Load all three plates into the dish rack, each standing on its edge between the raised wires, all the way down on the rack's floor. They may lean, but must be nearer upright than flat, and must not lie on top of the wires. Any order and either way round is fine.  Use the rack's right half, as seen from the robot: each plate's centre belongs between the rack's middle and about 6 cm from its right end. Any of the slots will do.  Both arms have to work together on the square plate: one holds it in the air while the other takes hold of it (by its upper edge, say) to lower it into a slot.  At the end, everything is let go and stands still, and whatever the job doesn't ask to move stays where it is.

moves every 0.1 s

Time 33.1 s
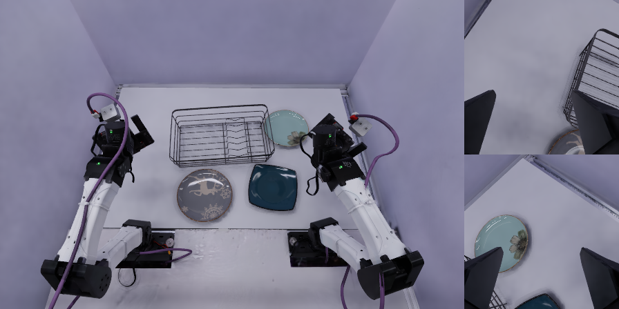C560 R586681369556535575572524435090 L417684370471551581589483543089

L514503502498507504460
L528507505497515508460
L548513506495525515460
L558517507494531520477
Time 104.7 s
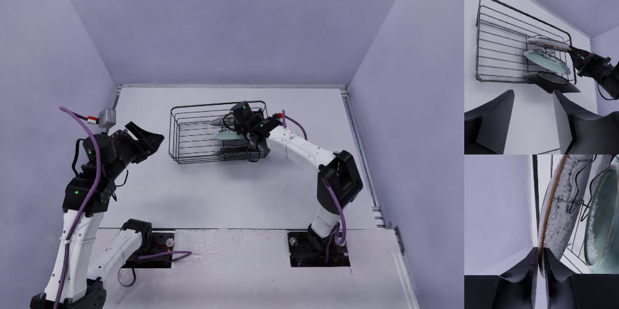C560 R506693401497560580506580440005 L445662356527533590577436500045

R491458496508498508495
R493463497508498508495
R495471500507499507495
R497482504505500505495
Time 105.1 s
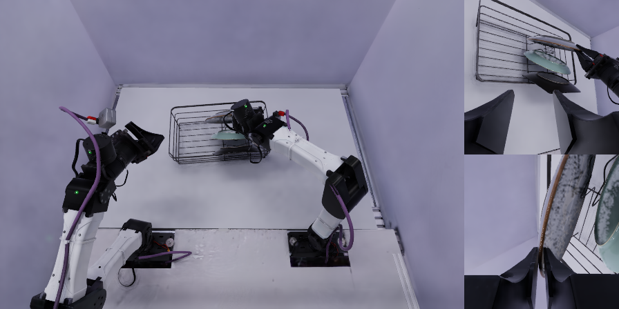C560 R504685398492557582504582443005 L445662356527533590577436500045

R498491508504501504496
R498496509503501503496
R498496508503501503496
R498497507502501502496
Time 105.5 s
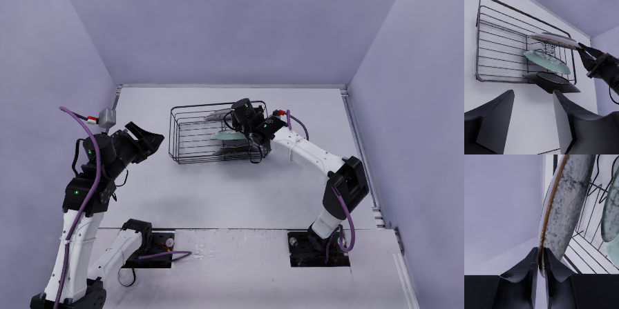C560 R503683398491555583503583445005 L445662356527533590577436500045

R499500506
R500503504
R500504503
R500505502
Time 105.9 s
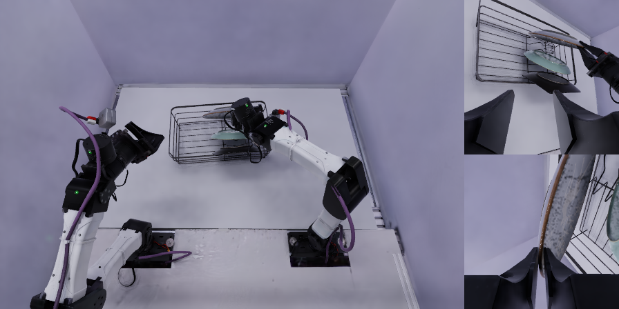C560 R503682399490553584501584446005 L445662356527533590577436500045

R500505502
R500505501
R501503501
hold
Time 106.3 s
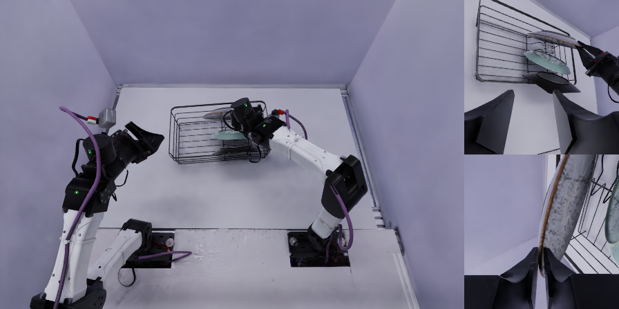C560 R502683399491554584502584446005 L445662356527533590577436500045

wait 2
R508502498
R515503496498501500496
R519506495
R521509493497500499496
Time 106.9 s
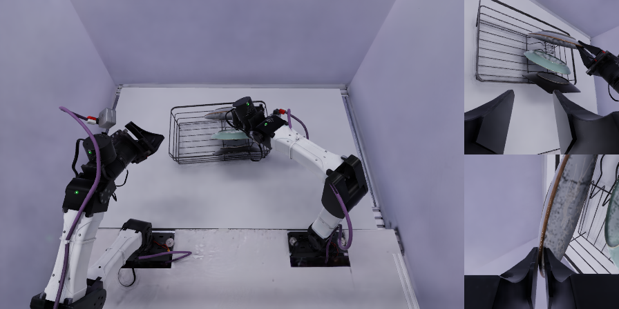C560 R505684401491555583501583445005 L445662356527533590577436500045

R518512493497500499496
R511511493
R505511493
R503511493
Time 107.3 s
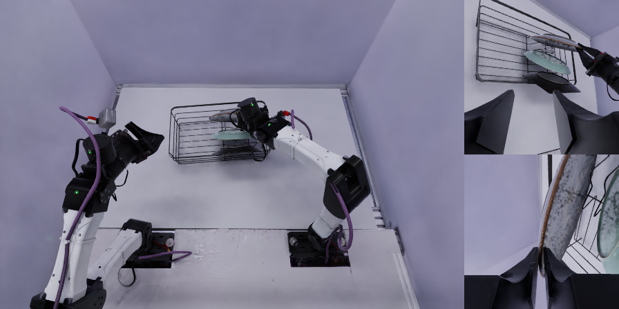C560 R508687401493557582500582443005 L445662356527533590577436500045

R502511494
R502510495499498500496
R502510496
R502509495
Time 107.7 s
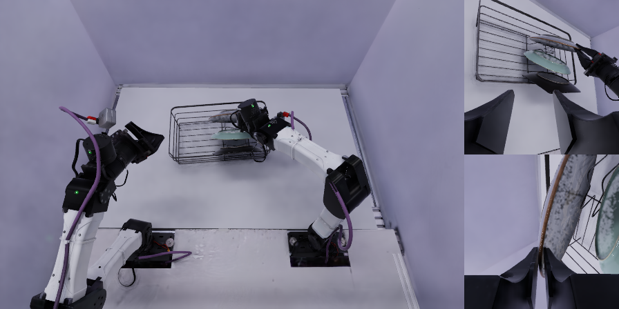C560 R508689401492557582500582443005 L445662356527533590577436500045

R502509495
R502510494
R503510493
R503510493
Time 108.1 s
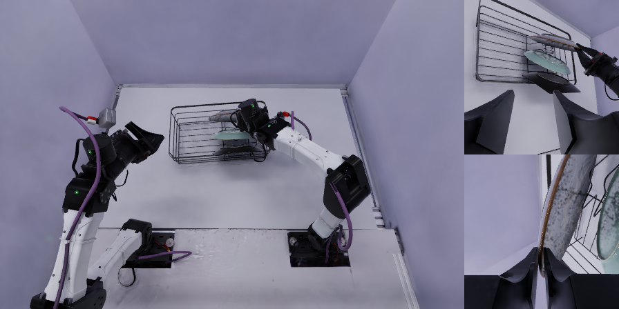C560 R508688402491557582499582443005 L445662356527533590577436500045

R503511493498498498496
R503509494
R502502495
R501497497
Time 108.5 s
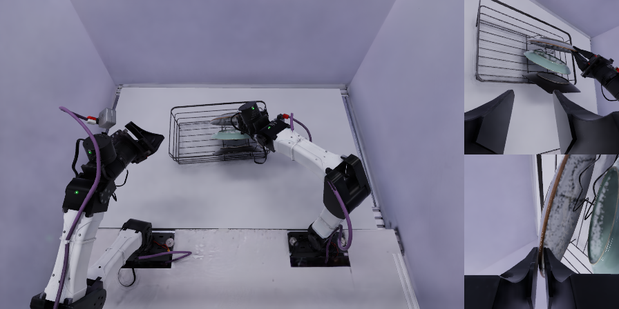C560 R508692401491558581501581442005 L445662356527533590577436500045

R501496497
R500497497
R500498498
hold
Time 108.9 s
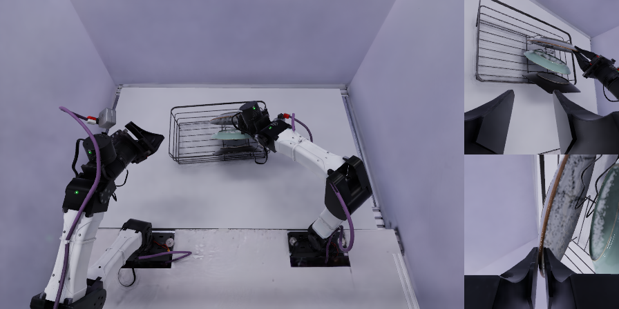C560 R508691400490558581501582442005 L445662356527533590577436500045

R501502500
R501502500
R501502500
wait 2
R500505502499501499496
R500508504497501499496
R500509504497501499496
R500510503496501499496
R499511502496500499496
R499511499495500499496
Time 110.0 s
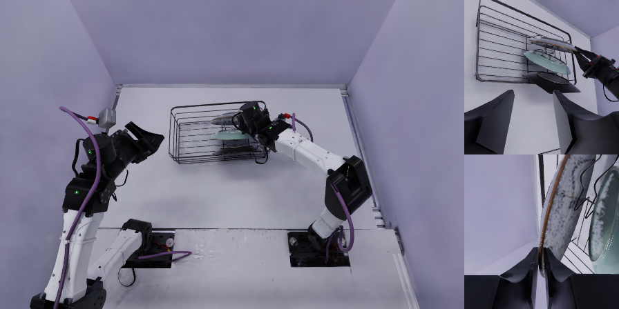C560 R509691400491558581501581442005 L445662356527533590577436500045

R499511496495500499496
R499511493495500499496
R499511490495500499496
R501511491495500498496
R501511492495500498496
R501511492495500498496
R501511492495500498496
R501510492495500498496
R501510492495500498496
R501510492495500498496
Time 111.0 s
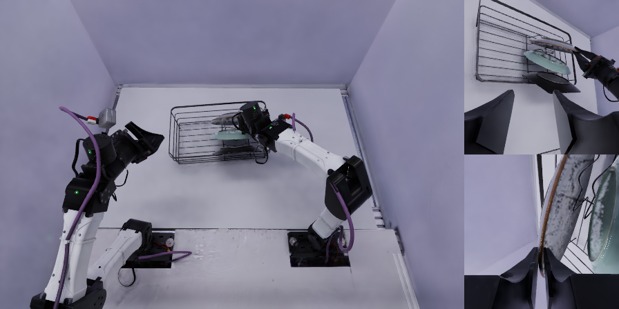C560 R509691400491559580500581441005 L445662356527533590577436500045

R501509493495500498496
R500509493496500498495
R500508493496499498495
R499508494497499498495
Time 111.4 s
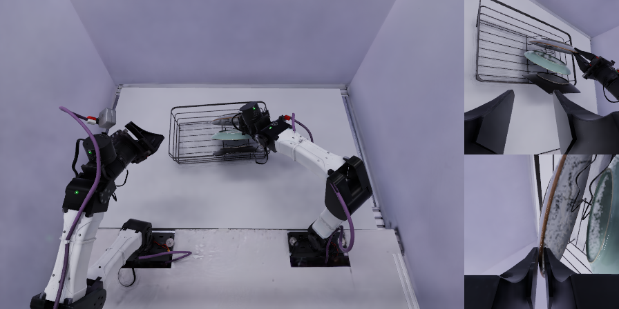C560 R510692399492560580500580440005 L445662356527533590577436500045

R499506495497498498495
R498505497498498499495
R498504497
R498504498
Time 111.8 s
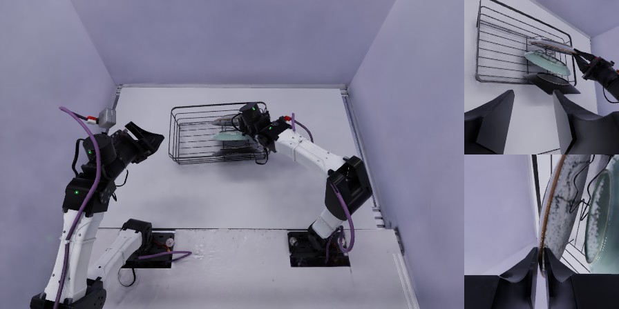C560 R510692399493561579500579439006 L445662356527533590577436500045

R498503498
R498503498
R498503498
R499503498
R499503498
R499503498
R499503498
R499503499
R499503499
R499503499
R499503499499499499524
R499502499499499499524
R500500502501501500521
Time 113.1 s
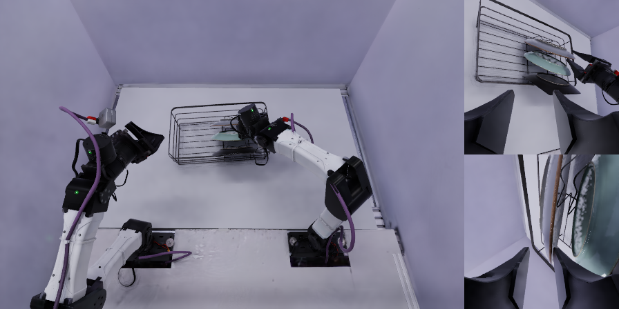C560 R508695395489566575506575435028 L445662356527533590577436500045

R505493511504505502500
R506489515506506503500
R506489515506506503500
R505490514506506503500
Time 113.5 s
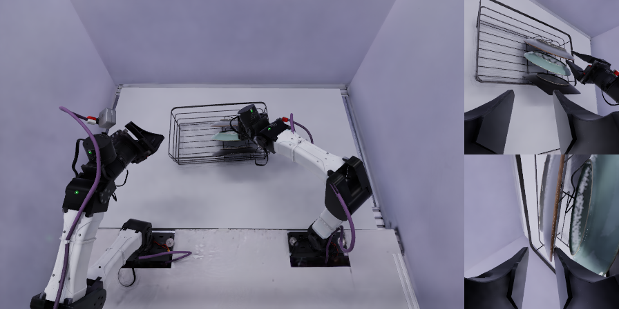C560 R508696395489566575506575435029 L445662356527533590577436500045

R505490508505505502500
R505493501504504501500
R505491492502503500500
R505488485
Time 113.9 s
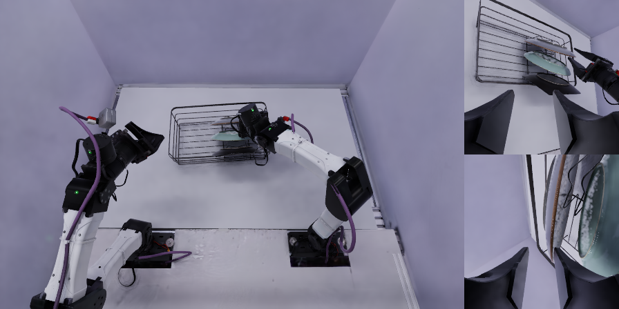C560 R509692397491562578503579438029 L445662356527533590577436500045

R508481477501500498500
R508479469499498495500
R515480459497494490500
R523480453496493486500
